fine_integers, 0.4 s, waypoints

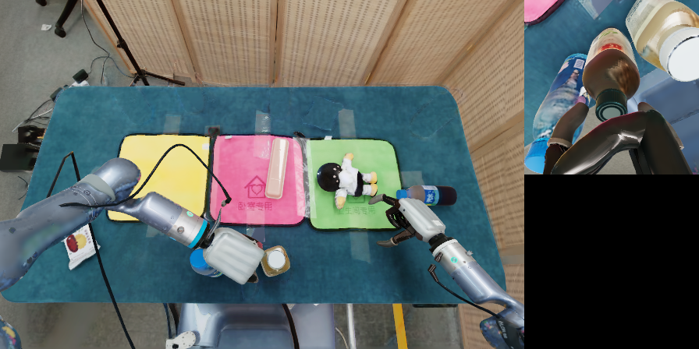R 370 -311 125, -9 89 -45, 100 10 -1, 92, tips -36 80 127, -42 157 133, -48 85 91, -60 85 75, -70 83 58. L 271 30 185, -22 16 -96, -60 -80 1, 49, tips 32 89 120, 52 131 135, 49 82 87, 57 80 67, 73 82 57. Camera 234 -23 856, 34 1 -94, 1 -100 0
36994,-31148,12545,-14553,-15972,-8898,9176,-3574,8010,12713,-4198,15694,13302,-4803,8529,9108,-6010,8478,7546,-7018,8258,5785,27130,3001,18480,-28793,9598,3959,4921,3230,8904,11998,5230,13107,13516,4907,8237,8747,5670,8036,6683,7327,8195,5691

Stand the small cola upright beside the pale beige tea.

41364,-39778,10755,-17356,-17677,-6081,9778,-3563,8063,12679,-4210,15644,13313,-4803,8529,9108,-6010,8478,7546,-7018,8258,5785,29192,5686,24401,-29715,7097,4176,5713,3207,8957,11941,5230,13102,13515,4907,8237,8746,5670,8036,6682,7327,8195,5691
